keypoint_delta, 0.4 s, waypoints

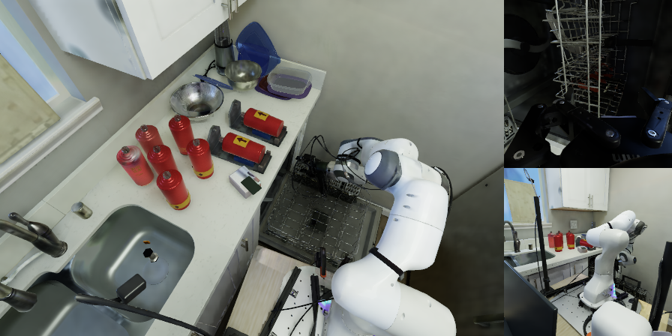R 243 1069 755, -78 40 48, -34 -92 20, 88. Camera 878, 0 83 56, 100 0 0

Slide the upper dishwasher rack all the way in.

R521490476500501497495502493
